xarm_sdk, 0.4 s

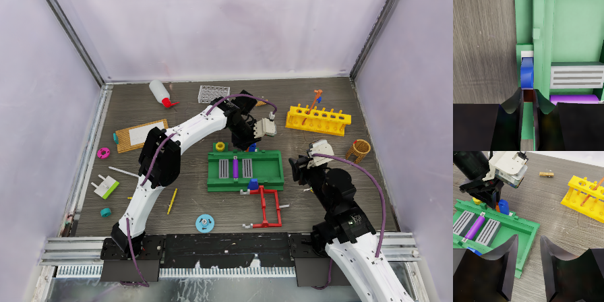R 224 -223 201, 92 34 -18, 35 -94 1, 28. L 350 -77 72, 0 -47 -88, -100 2 -1, 12. Camera -171 -29 950, 50 2 -87, -1 -100 -3
right.set_servo_cartesian([224.5, -223.2, 200.8, 177.6, -79.9, 22.6])
right.set_gripper_position(272)
left.set_servo_cartesian([350.5, -77.1, 72.4, -179.5, -28.0, -91.1])
left.set_gripper_position(114)

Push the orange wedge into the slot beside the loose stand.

right.set_servo_cartesian([224.5, -223.0, 200.8, 177.5, -79.9, 22.8])
right.set_gripper_position(275)
left.set_servo_cartesian([350.6, -75.7, 71.2, -179.9, -27.6, -90.9])
left.set_gripper_position(85)
